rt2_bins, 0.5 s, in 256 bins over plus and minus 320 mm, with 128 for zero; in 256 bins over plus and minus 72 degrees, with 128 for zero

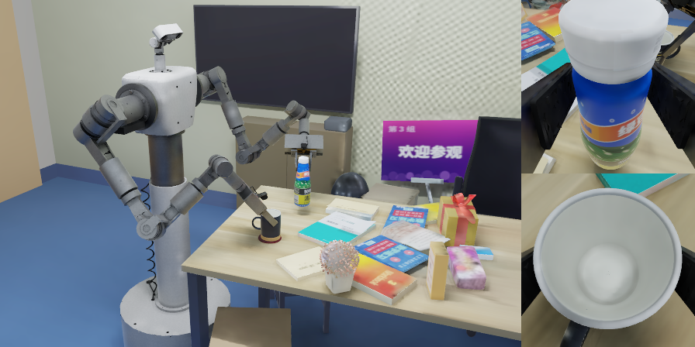R 491 -91 88, 50 40 -77, 62 -78 0, 77. L 548 169 211, 23 -85 -48, -96 -27 1, 48. Camera 1034 -1675 877, -32 88 -34, 94 34 0

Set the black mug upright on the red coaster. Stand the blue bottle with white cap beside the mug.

0 128 128 128 128 128 128 69 128 128 128 128 128 128 139
